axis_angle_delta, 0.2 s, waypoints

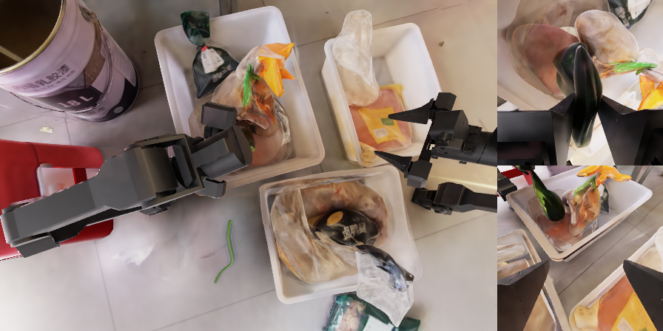R 153 -128 287, 32 69 -65, 91 -42 1, 86. L 135 224 255, 42 -31 -85, 86 -15 48, 19. Camera 38 197 723, 11 -4 -99, 0 -100 4

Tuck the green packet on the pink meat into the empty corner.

right position: 0.0 0.0 0.0
left position: -0.2 0.7 1.4; rotation: -0.95 -0.04 -0.32 2.1; gripper: 0.0
